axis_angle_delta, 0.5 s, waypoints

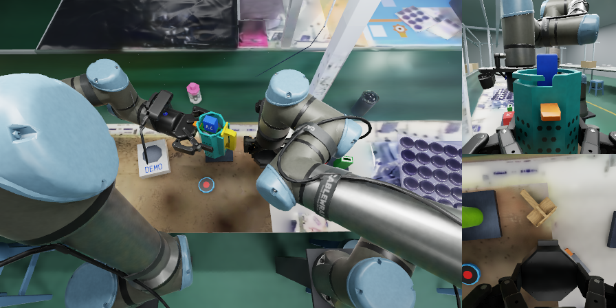R 352 -95 123, 0 0 -100, -5 -100 0, 69. L 355 50 234, -37 -93 0, -93 37 0, 69. Camera 72 7 749, 41 1 -91, 0 -100 -1

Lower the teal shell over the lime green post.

right position: -3.4 2.4 -9.3; rotation: 0.00 0.00 1.00 2.6; gripper: 2.9
left position: 0.0 0.0 0.0; gripper: 2.9
